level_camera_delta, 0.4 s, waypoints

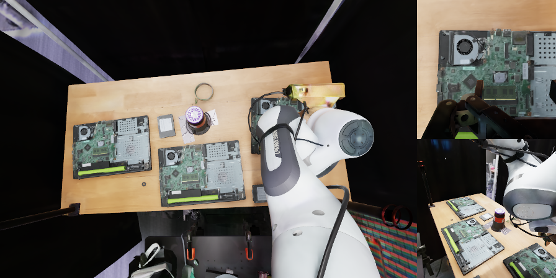R 251 705 201, 2 92 40, 100 -1 -3, 80. Camera 861, -8 98 17, 100 8 0

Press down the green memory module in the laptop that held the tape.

R493504492498501501501
